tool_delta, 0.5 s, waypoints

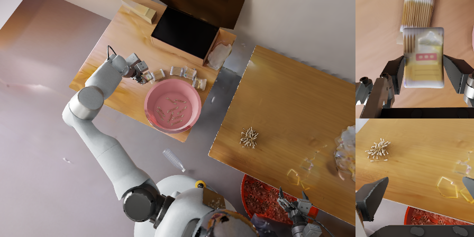R 508 1118 -44, 15 60 79, 98 0 -18, 98. L -192 1230 552, 32 93 20, 55 -1 -83, 52. Camera 1314, -1 97 25, 100 1 0

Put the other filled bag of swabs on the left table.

L478484536502499497484
